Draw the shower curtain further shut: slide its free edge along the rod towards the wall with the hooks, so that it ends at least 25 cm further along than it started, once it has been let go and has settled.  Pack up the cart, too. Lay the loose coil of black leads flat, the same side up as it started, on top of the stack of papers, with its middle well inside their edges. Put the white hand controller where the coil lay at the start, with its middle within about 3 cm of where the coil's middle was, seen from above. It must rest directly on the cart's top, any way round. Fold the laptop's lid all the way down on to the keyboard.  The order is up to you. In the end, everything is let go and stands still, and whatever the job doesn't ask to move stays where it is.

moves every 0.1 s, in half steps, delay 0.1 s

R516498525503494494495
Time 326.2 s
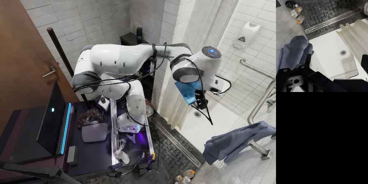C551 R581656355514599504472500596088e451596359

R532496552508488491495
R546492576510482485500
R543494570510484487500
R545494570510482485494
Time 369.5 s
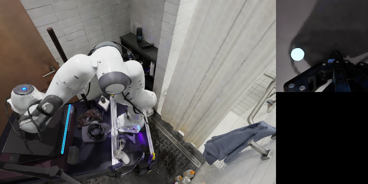C551 R339684333451587490517498401000e476585349

R422522483506500501500
R420526483
R422528483504500501500
R422530483504500501500
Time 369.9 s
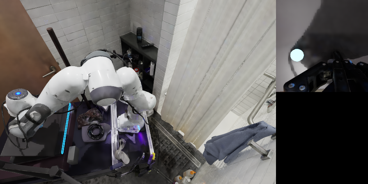C551 R331692331455589491517498401000e467592340

R425530486504500501500
R425530486
R431522487504498503500
R437516486
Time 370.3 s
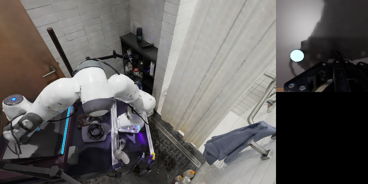C551 R326702330459591492516499401000e460599334

R441506487
R445502487501498506500
R452500486
R454500486499498504500
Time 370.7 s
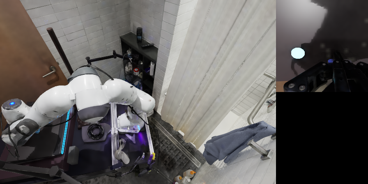C551 R322709330461592493516499401000e454604331

R456498487
R458496487
R460490485501498506500
R462486486501498506500
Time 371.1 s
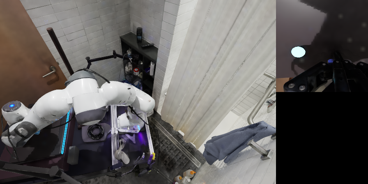C551 R321714330463593493516499401000e451608329

R464484486501498508500
R464482484499498508500
R466482484499498508500
R466484484499498508500
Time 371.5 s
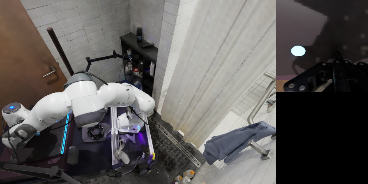C551 R320717330464593494516499401000e449610329

R468490487501498506500
R468494487501498506500
R470500487
R472506487
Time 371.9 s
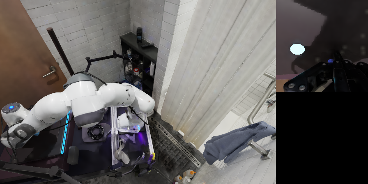C551 R319717329464593493516499401000e449610329

R474506488
R473506490
R475506490
R475506490
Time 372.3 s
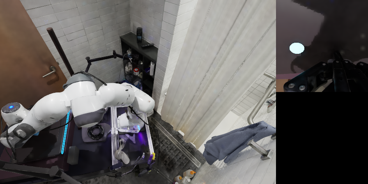C551 R318717329464593492516498401000e449610329

R475506490
R477506490
R477506490
R477506490
R477506490
R477506490
R477506490
R477506490
R477506490
R499466496504498501500
R522424502504498499500
R563398514506498487540
R594374523507500479540
R579384515505502485540
R579394513500502486540
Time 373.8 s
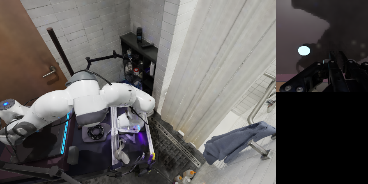C551 R326711332473596496518501402018e453607329

R578410517500504486540
R579416523503504484540
R564424516504504488540
R557428513502504490536
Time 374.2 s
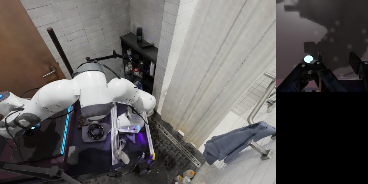C551 R337702335484599497518500402056e460599332

R549434512501504492527
R543438511503504494517
R537440510503504496508
R529444509502504498500
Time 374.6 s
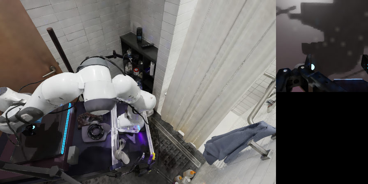C551 R345698337491600498518499402088e464595335

R523448506502504498500
R519452507
R517454507502504500500
R515454506
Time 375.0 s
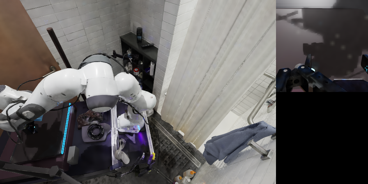C551 R349695338495600498518499402088e466593336

R515454506502504500500
R511456506
R506460503
R500462502501504506500
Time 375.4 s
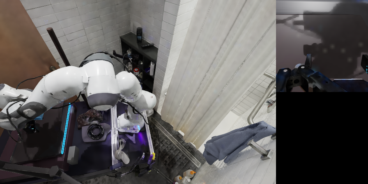C551 R351694339497600499518499402088e468592337

R498464502501504506500
R497466504501504506500
R495466503501504506500
R496470501499502506500
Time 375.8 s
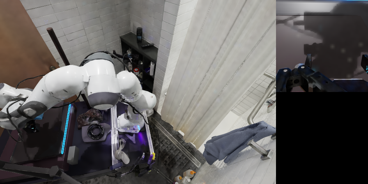C551 R351693339497600499517500402088e468592338

R498478500
R498490500
hold
R496504501
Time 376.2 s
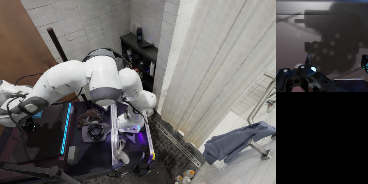C551 R352689339496600498517499401088e470590341

R494506501
R494504501
R494502501
R496502501
